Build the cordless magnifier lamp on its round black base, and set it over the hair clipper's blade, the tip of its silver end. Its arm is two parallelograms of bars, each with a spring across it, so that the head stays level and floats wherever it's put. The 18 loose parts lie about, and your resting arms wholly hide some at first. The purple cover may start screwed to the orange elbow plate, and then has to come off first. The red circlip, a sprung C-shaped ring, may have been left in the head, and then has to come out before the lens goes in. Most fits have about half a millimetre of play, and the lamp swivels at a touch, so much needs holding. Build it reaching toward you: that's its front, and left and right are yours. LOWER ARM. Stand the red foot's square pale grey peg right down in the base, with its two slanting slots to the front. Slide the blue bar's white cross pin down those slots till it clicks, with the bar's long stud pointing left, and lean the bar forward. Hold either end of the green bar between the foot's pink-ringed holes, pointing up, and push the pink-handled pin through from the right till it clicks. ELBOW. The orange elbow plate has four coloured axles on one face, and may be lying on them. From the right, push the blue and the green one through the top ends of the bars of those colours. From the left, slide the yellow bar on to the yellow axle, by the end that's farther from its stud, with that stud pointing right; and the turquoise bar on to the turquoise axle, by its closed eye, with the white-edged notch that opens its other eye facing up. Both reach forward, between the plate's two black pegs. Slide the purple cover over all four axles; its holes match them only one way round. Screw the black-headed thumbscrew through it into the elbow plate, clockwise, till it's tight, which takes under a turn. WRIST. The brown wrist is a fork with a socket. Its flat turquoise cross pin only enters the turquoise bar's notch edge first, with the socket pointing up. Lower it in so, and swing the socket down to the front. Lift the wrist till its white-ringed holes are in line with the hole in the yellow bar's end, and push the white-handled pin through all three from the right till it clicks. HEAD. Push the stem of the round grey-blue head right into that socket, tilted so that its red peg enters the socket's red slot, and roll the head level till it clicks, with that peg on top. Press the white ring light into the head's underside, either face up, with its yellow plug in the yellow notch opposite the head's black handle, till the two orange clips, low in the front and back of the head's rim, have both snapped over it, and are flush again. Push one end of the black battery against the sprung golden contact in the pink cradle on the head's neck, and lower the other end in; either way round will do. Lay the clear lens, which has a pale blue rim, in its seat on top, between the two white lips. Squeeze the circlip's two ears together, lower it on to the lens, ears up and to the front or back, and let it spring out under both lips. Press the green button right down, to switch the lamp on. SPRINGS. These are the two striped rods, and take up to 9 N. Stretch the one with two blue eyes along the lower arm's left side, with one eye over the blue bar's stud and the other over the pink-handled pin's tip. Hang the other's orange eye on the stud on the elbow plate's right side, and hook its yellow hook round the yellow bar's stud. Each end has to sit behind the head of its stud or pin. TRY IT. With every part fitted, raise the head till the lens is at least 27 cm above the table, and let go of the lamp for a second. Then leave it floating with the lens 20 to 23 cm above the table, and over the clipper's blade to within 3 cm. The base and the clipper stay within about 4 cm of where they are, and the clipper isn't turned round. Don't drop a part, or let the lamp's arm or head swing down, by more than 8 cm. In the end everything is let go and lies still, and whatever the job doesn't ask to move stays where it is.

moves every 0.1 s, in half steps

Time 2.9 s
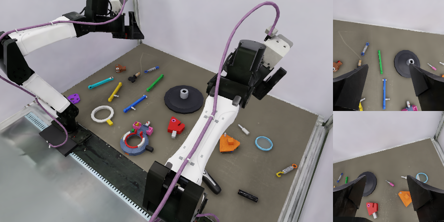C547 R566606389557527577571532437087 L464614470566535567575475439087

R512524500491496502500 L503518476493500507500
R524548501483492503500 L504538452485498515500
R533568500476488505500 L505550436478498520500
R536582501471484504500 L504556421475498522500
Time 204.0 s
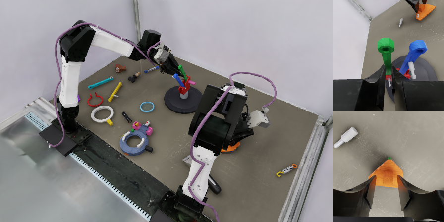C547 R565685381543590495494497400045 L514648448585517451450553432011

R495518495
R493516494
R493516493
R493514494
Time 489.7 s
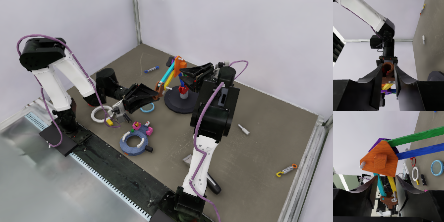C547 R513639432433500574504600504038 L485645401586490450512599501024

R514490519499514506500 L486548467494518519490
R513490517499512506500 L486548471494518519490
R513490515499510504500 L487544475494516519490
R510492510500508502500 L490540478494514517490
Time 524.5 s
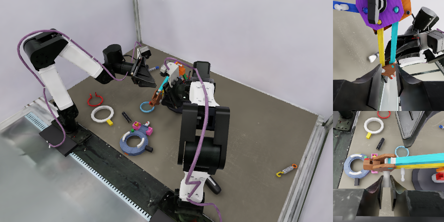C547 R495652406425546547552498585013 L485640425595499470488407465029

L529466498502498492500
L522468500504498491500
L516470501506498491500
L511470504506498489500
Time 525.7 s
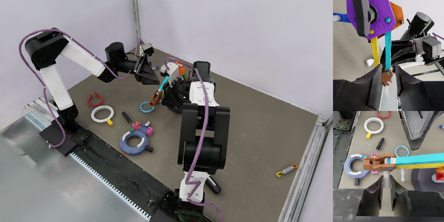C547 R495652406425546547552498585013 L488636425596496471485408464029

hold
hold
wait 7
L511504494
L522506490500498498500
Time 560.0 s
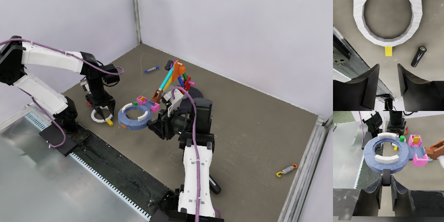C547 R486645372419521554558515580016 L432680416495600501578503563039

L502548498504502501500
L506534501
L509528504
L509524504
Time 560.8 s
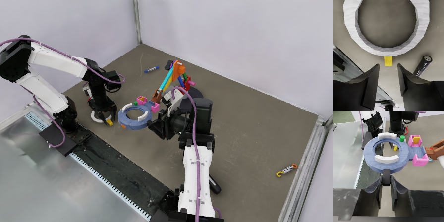C547 R486645372419521554558515580016 L433687416495600503578502562039

L500524502
L500520502
L500514502
L500510502
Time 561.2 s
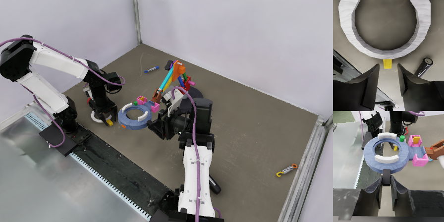C547 R486645372419521554558515580016 L433688417496600503578502563039

L498510500
L496510499
L496510499
L498506500
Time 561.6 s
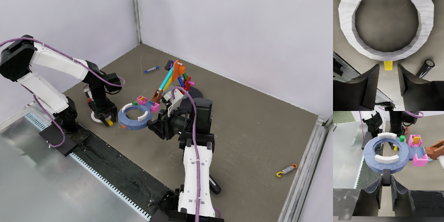C547 R486645372419521554558515580016 L433690416495600503578502563039

hold
hold
hold
hold
hold
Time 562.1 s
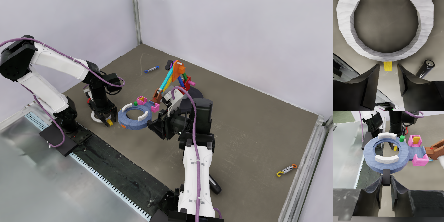C547 R486645372419521554558515580016 L433690417496600503578501563039

L500500500500500500462
L498500500500500500462
L500500500500500500474
L500500500500500500486
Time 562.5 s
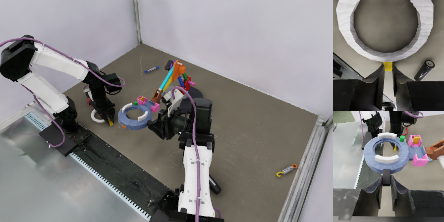C547 R486645372419521554558515580016 L433690416496600503578501562016

L500500500500500500486
L500500500500500500486
L507464507500504500490
L511428515498510502490
L536424536498524500490
L552436553500536498490
L535468538498534502490
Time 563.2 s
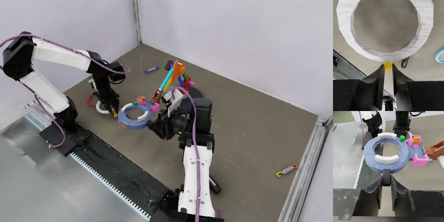C547 R486645372419521554558515580016 L440681423498600505583499556016

L535488540497542505490
L544490546498548502490
L546486544498540498490
L553488552501542496490
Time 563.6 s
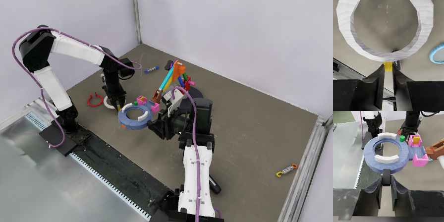C547 R486645372419521554558515580016 L445681429494600503591504541016

L556488554501546494490
L550486547501538494490
L554488554499542496490
L552488555499546496490
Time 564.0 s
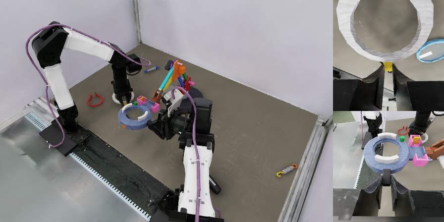C547 R486645372419521554558515580016 L452681436495600504597504524016

L566488568498552498490
L569490571498554498490
L547488548496542497490
L544488546496544497490
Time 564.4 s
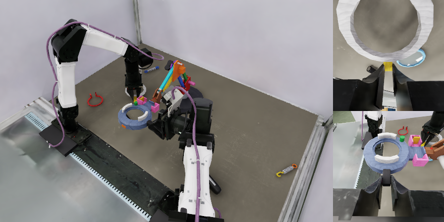C547 R486645372419521554558515580016 L462682447497600505600503503016

L543486548496546499490
L541486539496538497490
L545490542496538497490
L536490534494538499490
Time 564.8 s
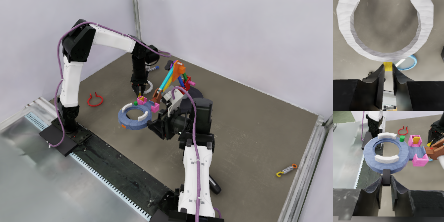C547 R486645372419521554558515580016 L468681453497600505599504486016

L543488541496536497490
L533492529496528497490
L519500516496522497490
L513506509494518499490
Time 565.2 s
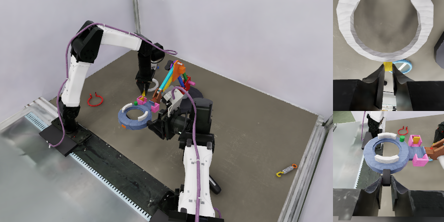C547 R486645372419521554558515580016 L473682458497600505596504474016

L516510511495514497490
L520510514497512495490
L520506512497510493490
L524502513500510492490
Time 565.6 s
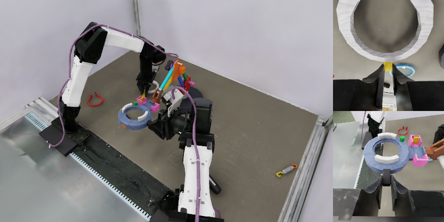C547 R486645372419521554558515580016 L473686459495600504595506469016

L527502516500510492490
L527504518500508492490
L527502516500508492490
L524498513500506490490
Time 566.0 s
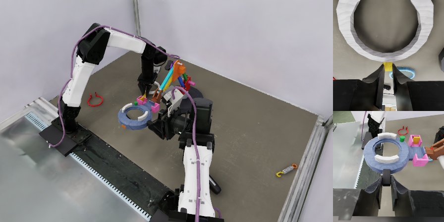C547 R486645372419521554558515580016 L474688460495600503594506466016

L522492511500504490490
L522490511502502490490
L520490510502502490490
L521490508502502490490
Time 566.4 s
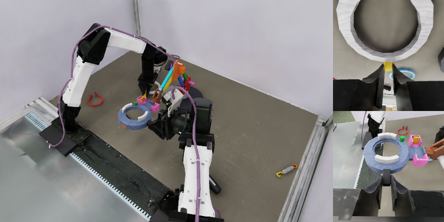C547 R486645372419521554558515580016 L474688460496600504594505465016

L519490508500502492490
L515492505499502494490
L508494502
hold
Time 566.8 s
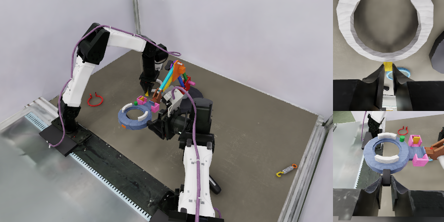C547 R486645372419521554558515580016 L477686461500600505593502464016

L495504495
L495504495
L495504497
L495504497
L495504497
L495504497
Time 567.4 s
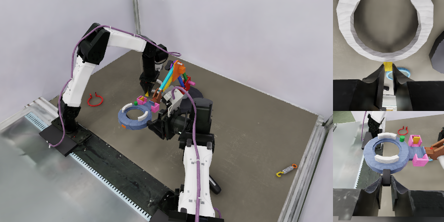C547 R486645372419521554558515580016 L477686461500600504593502464016

L496502497
L496502497
L496502497
L498506498
L498508500502500500490
L498512498
L498514498
L504514501
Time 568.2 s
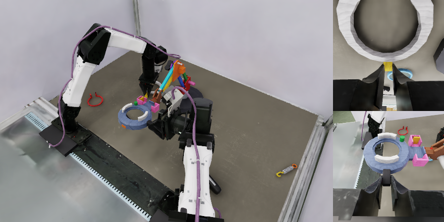C547 R486645372419521554558515580016 L476688460498600503593503464016

L505514503
L507510506
L505508505
L505504505
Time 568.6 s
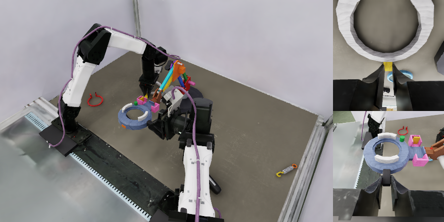C547 R486645372419521554558515580016 L476689460499600503593502464016

L505504505
L505504505
L505504505
L504504503
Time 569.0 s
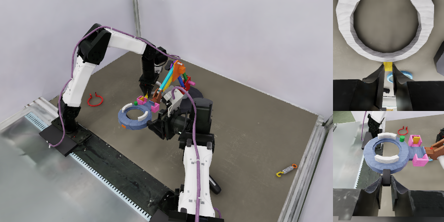C547 R486645372419521554558515580016 L476689461499600504593502464016

L504502503
hold
hold
hold
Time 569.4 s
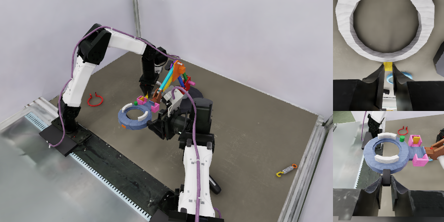C547 R486645372419521554558515580016 L476689461500600504593502464016

hold
L500498500500500500514
L500500500500500500514
L500500500500500500513
hold
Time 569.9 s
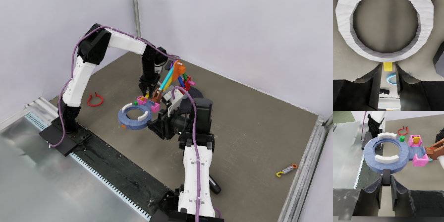C547 R486645372419521554558515580016 L476690461500600504593502464028

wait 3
L496464497
L495428495502500500500
L497418495518500493500
L504414499535500487500
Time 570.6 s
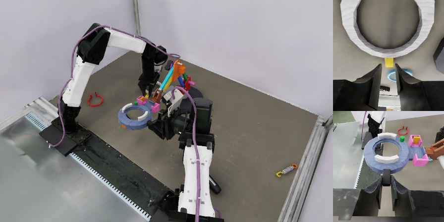C547 R486645372419521554558515580016 L475685460499600507594503465028

L504426499549500479511
L513444498556502477511
L519464506559500473508
L523474515560498474500
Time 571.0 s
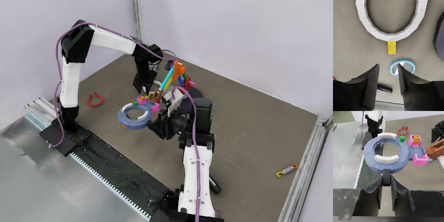C547 R486645372419521554558515580016 L472681456505597525593505463039

L526472522563496472500
L530464524566496468500
L534458525566496466500
L532456525566496465500
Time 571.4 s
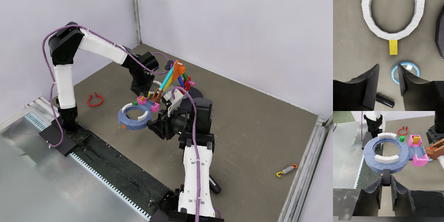C547 R486645372419521554558515580016 L471682453512587548593507463039

L534454525566496465500
L532454525566496465500
L532450523567496463500
L532448523567496463500
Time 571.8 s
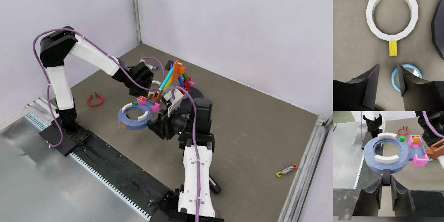C547 R486645372419521554558515580016 L470684451520571567593508464039

L530442522567496463500
L531438520567494463500
L530436522554494466500
L530436522539494471500
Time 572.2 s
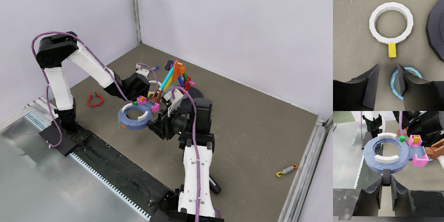C547 R486645372419521554558515580016 L471683450527551582593508464039

L528442522525494477500
L519454516517496485500
L512464511512498490500
L509470508510498492500
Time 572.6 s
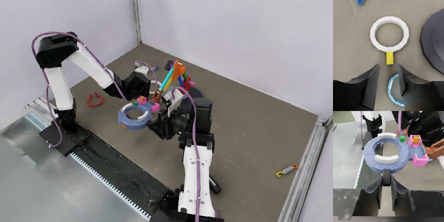C547 R486645372419521554558515580016 L472680452528545585594505466039

L507474504507498493500
L506480501505500495500
L504486499
L502494498
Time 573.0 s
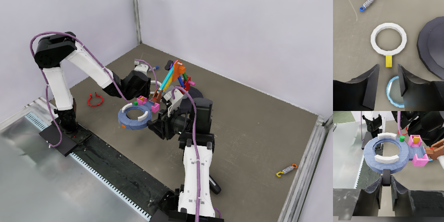C547 R486645372419521554558515580016 L473677453529541587594503467039

hold
L500504498
L500504498
L500504498
L500504498
L498504498
L500504498
L500504498
L500504498
L500504498
L499520506
L500532512
L500542518500498500500
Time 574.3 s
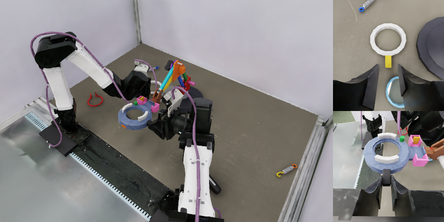C547 R486645372419521554558515580016 L474679452529541586594504467039

L500546520
L503532517
L505520515
L507516514
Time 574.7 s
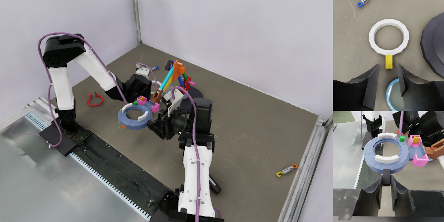C547 R486645372419521554558515580016 L474682454528541587594504467039

L505522513
L502524513
L502524513
L502524513
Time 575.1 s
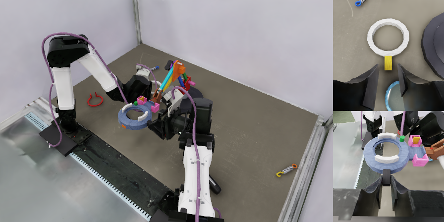C547 R486645372419521554558515580016 L474684455528540587594504467039

L502524513
L500520510
L500514508
L498510508
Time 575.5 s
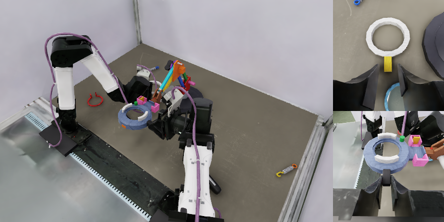C547 R486645372419521554558515580016 L475685455529540587594503467039

L498510508
L496512507
L497510505
L500508502
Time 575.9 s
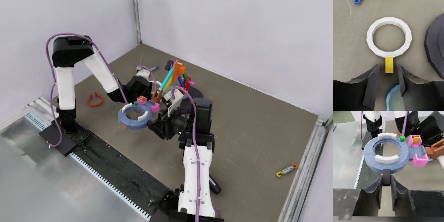C547 R486645372419521554558515580016 L474687456529541587594503467039

hold
hold
hold
hold
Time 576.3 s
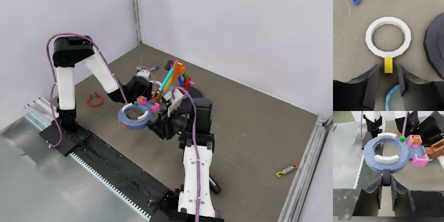C547 R486645372419521554558515580016 L474687456529541587594503467039

hold
L500500500500500500462
L500500500500500500462
L500500500500500500475
